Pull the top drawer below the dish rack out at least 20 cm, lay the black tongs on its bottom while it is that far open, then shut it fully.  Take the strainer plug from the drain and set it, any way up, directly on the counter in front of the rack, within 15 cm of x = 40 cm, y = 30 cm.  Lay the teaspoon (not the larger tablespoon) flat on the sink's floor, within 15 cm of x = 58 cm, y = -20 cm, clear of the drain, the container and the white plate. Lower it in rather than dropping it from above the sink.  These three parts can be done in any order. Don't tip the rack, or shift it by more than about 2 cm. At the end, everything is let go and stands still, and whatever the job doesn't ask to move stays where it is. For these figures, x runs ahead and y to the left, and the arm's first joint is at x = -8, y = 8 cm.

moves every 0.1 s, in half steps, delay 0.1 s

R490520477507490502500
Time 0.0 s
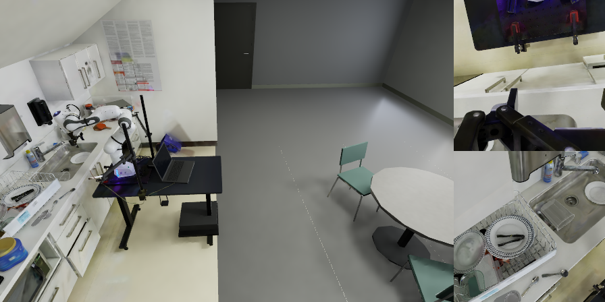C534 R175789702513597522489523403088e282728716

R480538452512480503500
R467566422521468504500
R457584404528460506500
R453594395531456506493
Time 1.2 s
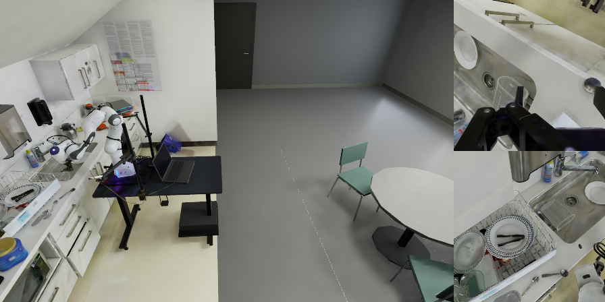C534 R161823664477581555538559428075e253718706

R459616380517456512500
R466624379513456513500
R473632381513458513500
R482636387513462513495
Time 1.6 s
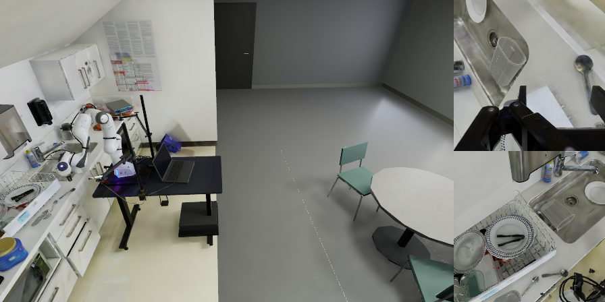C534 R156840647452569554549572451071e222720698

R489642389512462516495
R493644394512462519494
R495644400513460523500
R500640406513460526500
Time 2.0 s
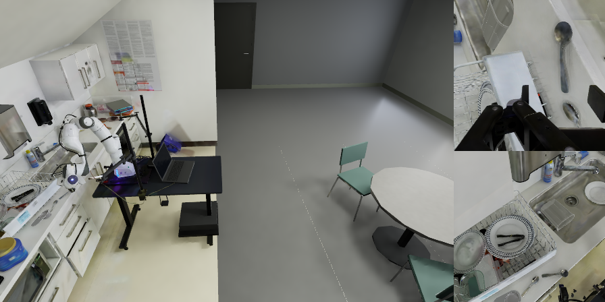C534 R155860632435562544552579467064e198733687

R501638410511458530500
R503636414509458531494
R504634415508458532494
R506634417506458533493
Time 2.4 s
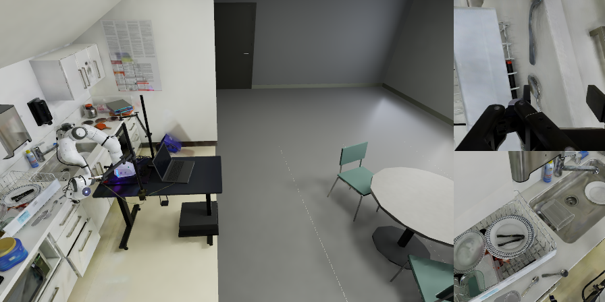C534 R158882620419551529548586483058e191752669

R507634415504456535500
R508634417504456535495
R508634417503456536500
R507618425502462532500
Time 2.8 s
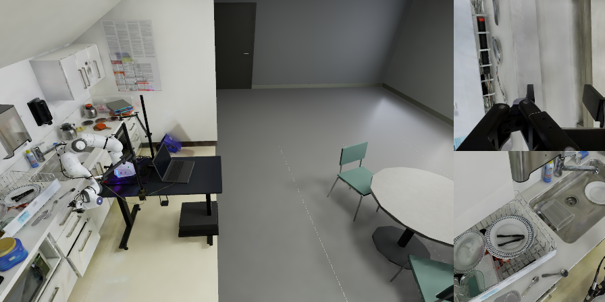C534 R160899610409540511539592495054e193769656

R504600433501468530500
R499562453499480521500
R491528469497490515500
R487502480496496511500
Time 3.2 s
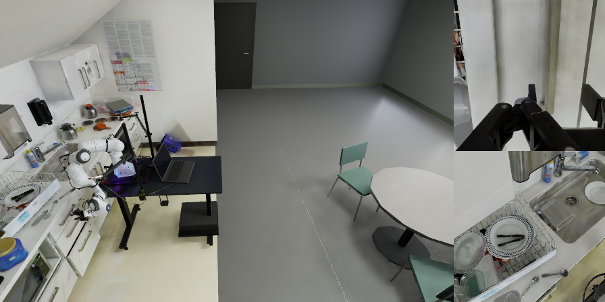C534 R163916603404529496529596503053e199786647

R485488484496498508500
R487484487497500505500
R490486490497498505500
R493490495
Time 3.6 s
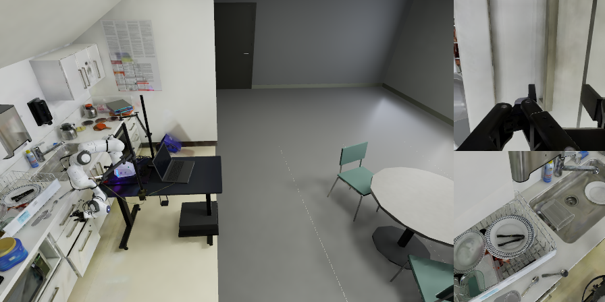C534 R162916601404527496527596502053e200789647

R496492498
R498496501
hold
hold
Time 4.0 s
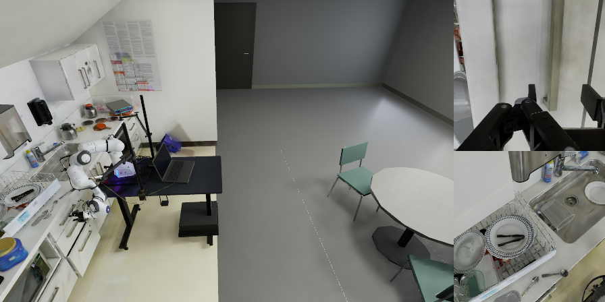C534 R161915601404526495526597502053e200789647

hold
hold
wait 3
R477508500
R455516497
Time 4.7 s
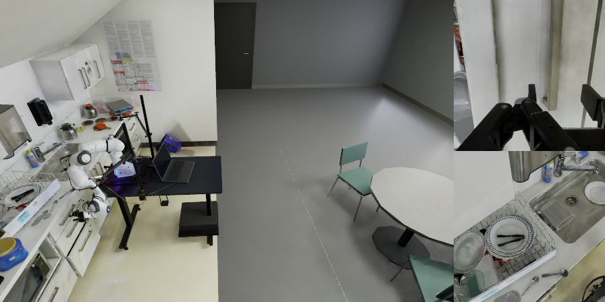C534 R161915601403526495526597502053e200789647

R439522497
R435530495
R441536493501502494500
R450538491501504492500
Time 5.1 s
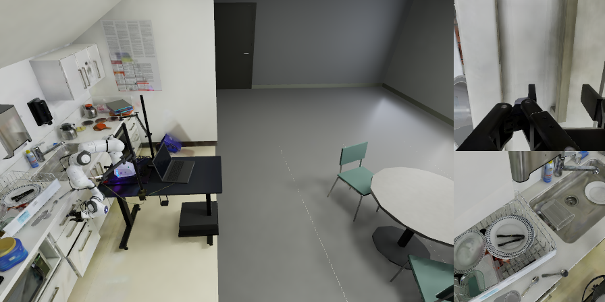C534 R152915601403523494523597501053e198789647

R457538491501502492500
R461538490502502493500
R473534491502502493500
R484532492504502492500
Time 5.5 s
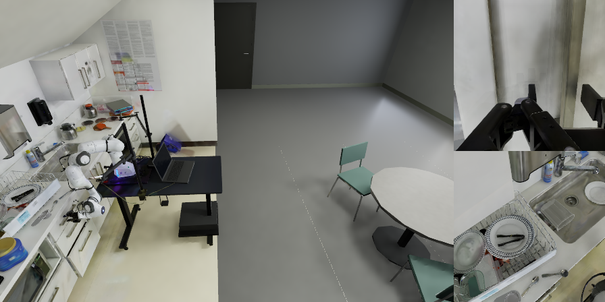C534 R147916601403523494523597500053e197790648

R491530492504502492500
R495526491504502492500
R495526491504502492460
R497524492504500492460
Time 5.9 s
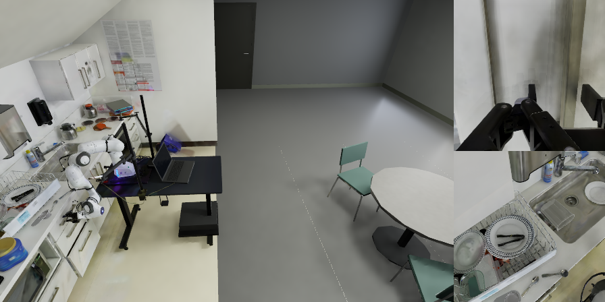C534 R146917601403523494523597500050e196791648

R496522495503502495460
R496516498502502496460
R499510498502500499470
R502504499502500499479
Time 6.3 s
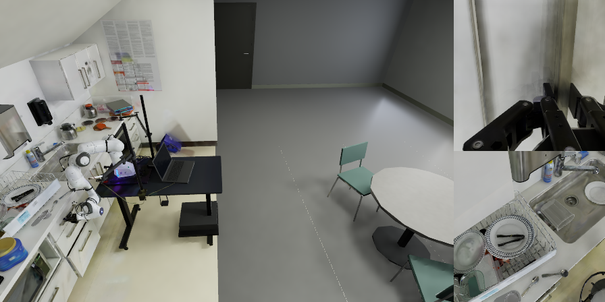C534 R145920600403526495526597502016e196792648

R502500499500500500484
R502500499500500500484
R520500500500500500484
R541500501
R578500502
R616500505
R650500507
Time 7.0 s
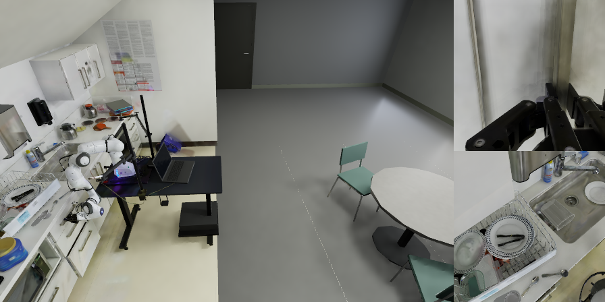C534 R148920600403525496525597502016e197793648

R671500508
R680500509
R679500507
R671500508
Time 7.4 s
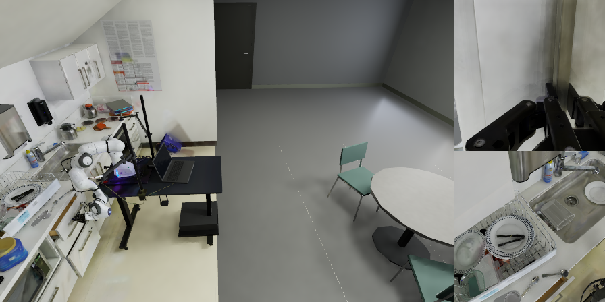C534 R168920601403525497525597502016e204795644

R666500507
R659500508
R655500506
R637500506
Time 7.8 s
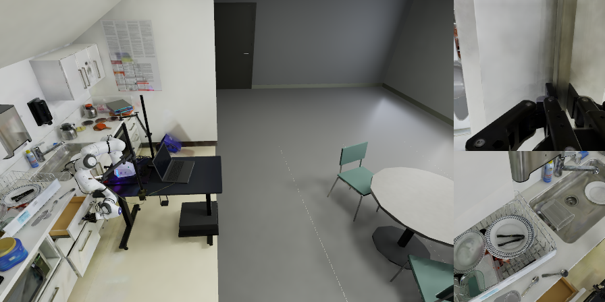C534 R187920602403526496525597502016e212796641

R621500504
R584500503
R551500500
R526500500
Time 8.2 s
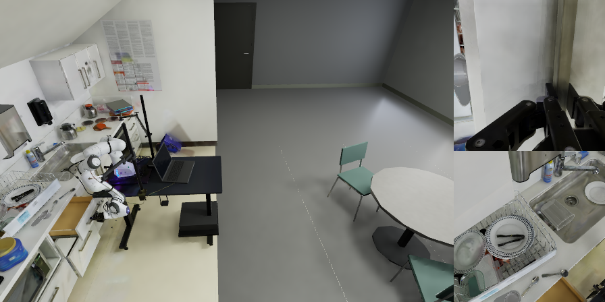C534 R202920603404526495526597503016e219798639

R514500499
R512500499
R512500499
R512500499
R512500499
R512500499
R512500499
R512500499
R512500499
R512500499
R512500499
R512500499498502501536
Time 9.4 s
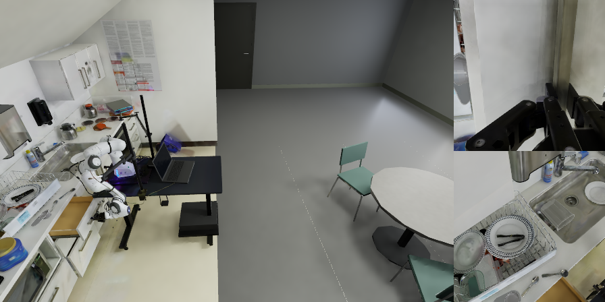C534 R203920603404526495526596503016e220799639

R512500499498502501536
R512500499498502501536
R508498504498500501527
R505496509500500503518
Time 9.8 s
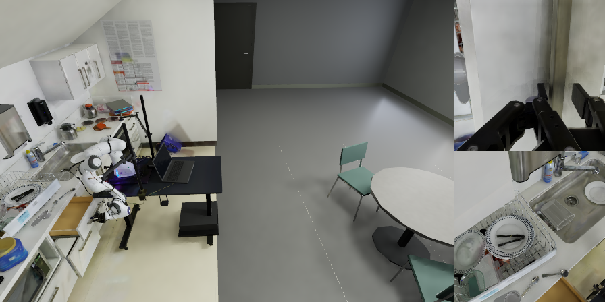C534 R205921602404527495527596502043e221799639

R500494510500502503509
R524486511
R550480509
R555442508495504497500
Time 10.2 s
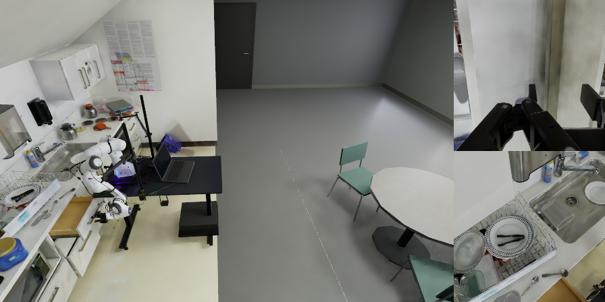C534 R207921603404527496527596502052e222799639

R551402506493506491500
R519362505490508485500
R488330504490508480500
R460314511487510477500
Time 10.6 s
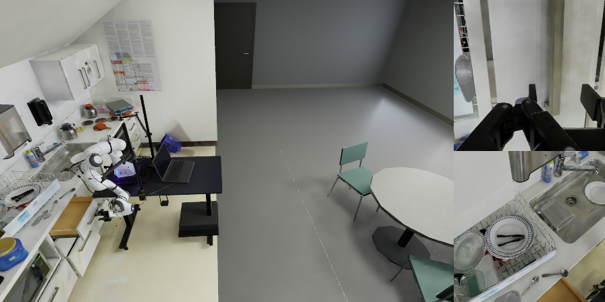C534 R216912602405532499532595499052e223792639

R444314519487510474500
R428324528486508473500
R418334534488506471500
R401350542488506471500
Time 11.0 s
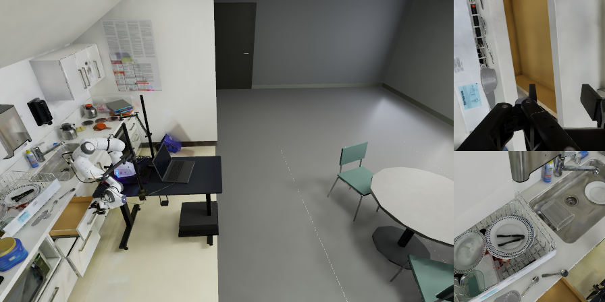C534 R209886601411546505545588487052e210765650

R385362547489504473500
R368382553490504475500
R356396557490504477500
R353408559491504479505
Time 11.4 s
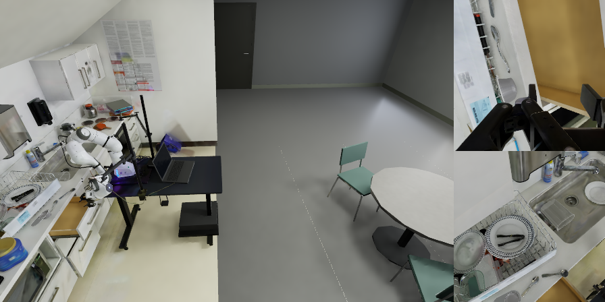C534 R192870604421560506558578478052e200744669

R355414561492504481505
R356416560492504481505
R359418560494504482500
R361418559492504483500
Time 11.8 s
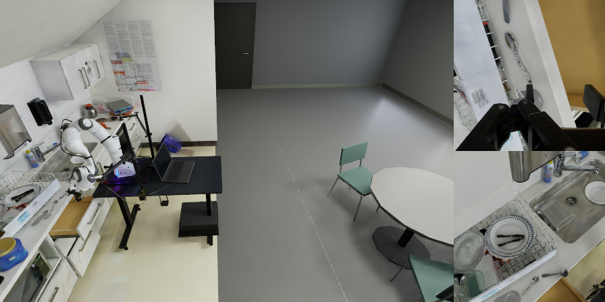C534 R170860609431572506567568469058e200730689

R362420558493506485500
R364422556493506485500
R365426555496506485500
R360432549496504485505
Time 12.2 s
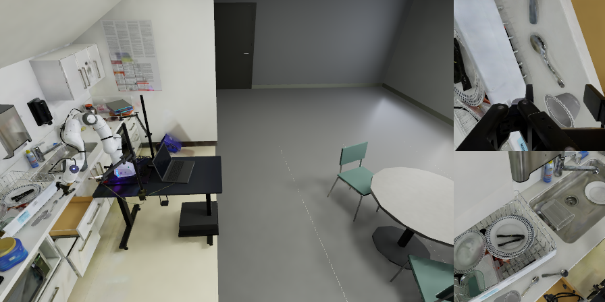C534 R149850615440580506572557461058e205723700

R357440544496504485505
R353454542497502487505
R351464541497502487500
R350478536497500487500
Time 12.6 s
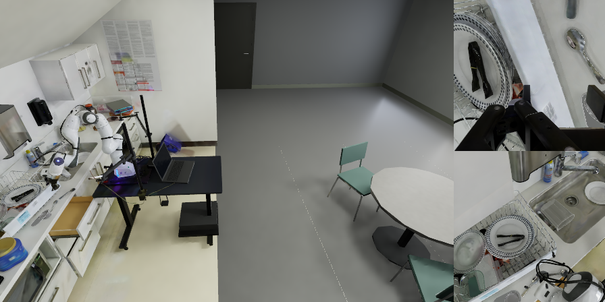C534 R127842621445584506574551456064e205722705

R351492531499500486500
R349508528499498486500
R346518524500498487500
R345528526501498489505
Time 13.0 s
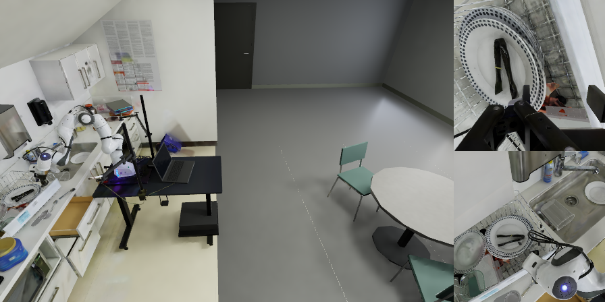C534 R105839626449586505575547454064e195727709

R343532524503498490505
R346548522507498489505
R350560519509498488500
R363586514511498481500
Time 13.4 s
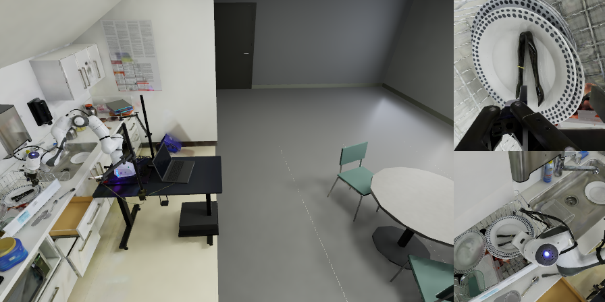C534 R082843630453588505577544454070e181738711

R372608509511498476500
R394614504510498474500
R410614502510500474500
R440582501508500481500
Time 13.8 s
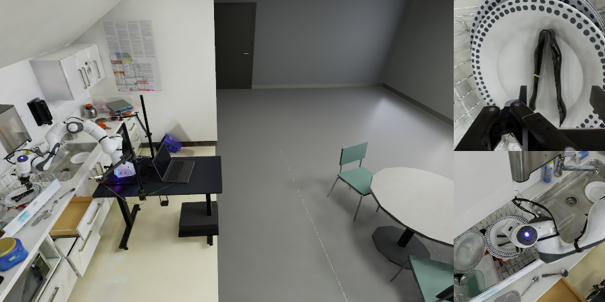C534 R068855631462592507581537455070e169752709

R461546503507498489500
R478518505506498495500
R489500511508498497500
R492494516509498498500
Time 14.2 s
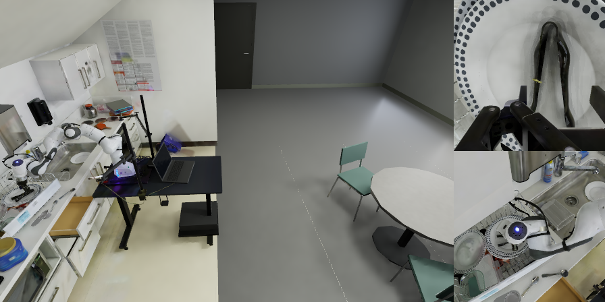C534 R063864629467594507583533455070e164762706

R495496517509498498500
R498500514506500498500
R500502510
R501504507
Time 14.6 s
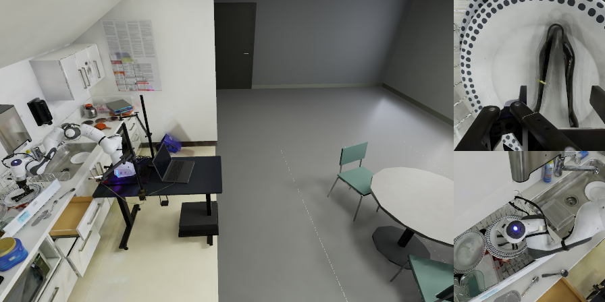C534 R062863631468594510583533456070e164763705

R501502504
R500502503
hold
hold
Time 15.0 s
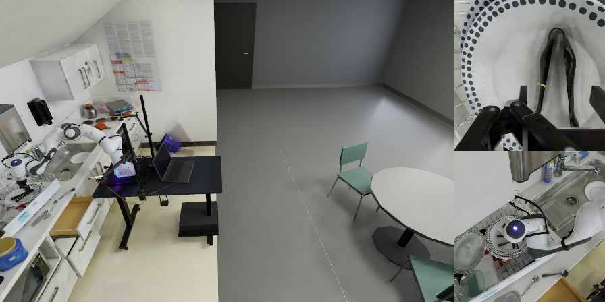C534 R062863632468594510583533456070e163763705

hold
R493518498499500493500
R486536498498500484500
R482550499498500481500
R480556498497500480500
R482556496495500481500
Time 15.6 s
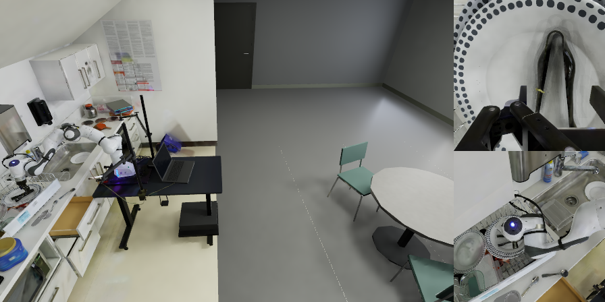C534 R062867632474596511586528456070e162767704

R485552494496502482500
R487536493496502488500
R488520491498502494500
R491508495
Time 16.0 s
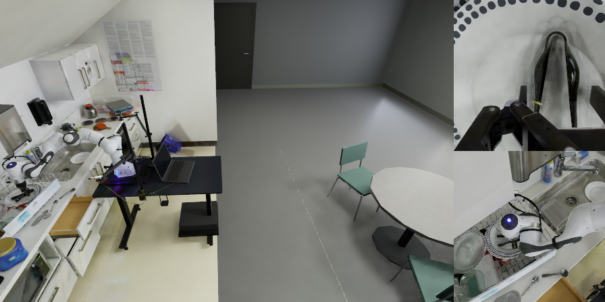C534 R061874632483598509587520456070e160775701

R493500498
R494496499499500498460
R496498501499500498460
R496500501499500498460
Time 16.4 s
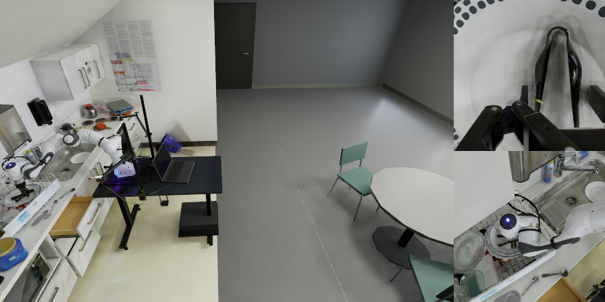C534 R060874632483598509588519456057e160777700

R500502500499500498460
R502502499499500498460
R503502498499500498460
R503502498500500500460
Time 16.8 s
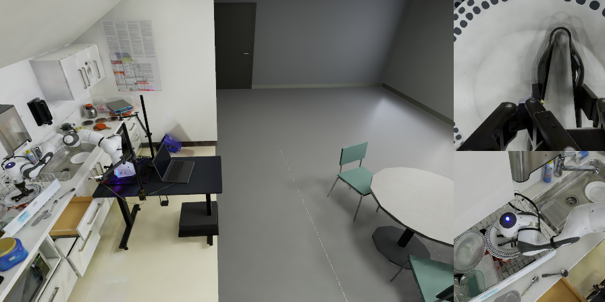C534 R059874632483598509587519455046e160777700

R502502499500500500460
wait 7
R508476501499500511490
R516452500499498524490
R538418500497498535490
R562388507497498541490
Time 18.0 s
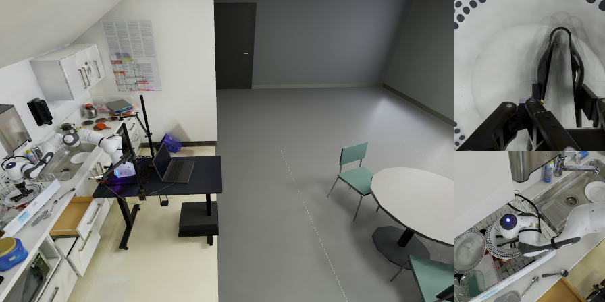C534 R060872629477597507587523456046e161772702

R594368515498500537490
R619362526501500530490
R642372528501500524490
R653386530503498520490
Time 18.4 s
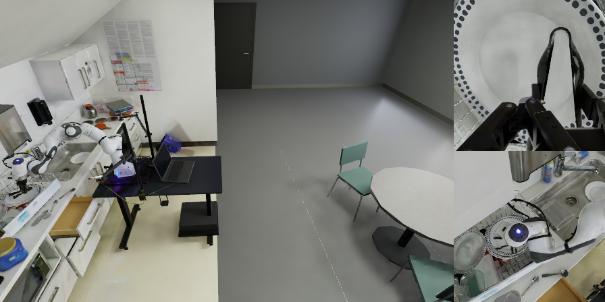C534 R072855624465594503583533456046e169754707

R663416527504494515490
R671438523506492511490
R674464518504490505490
R676478514504490502490
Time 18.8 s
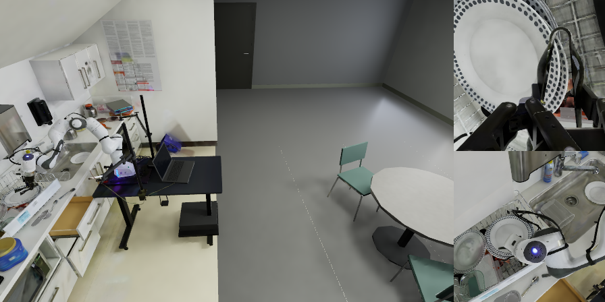C534 R094845621461592502585536461046e181737709

R672484512504490499490
R668486510504490499490
R664484508504490499490
R659484508503490500490
